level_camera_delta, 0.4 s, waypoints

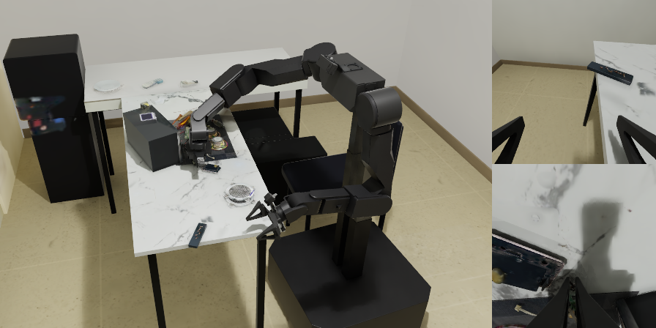R -201 1196 1743, -7 99 11, -98 -5 -19, 7. L 29 1138 1280, -88 35 -31, -34 -2 94, 99. Camera 1213, 0 56 83, 100 0 0

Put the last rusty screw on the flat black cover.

R501454439486515503493 L501501498
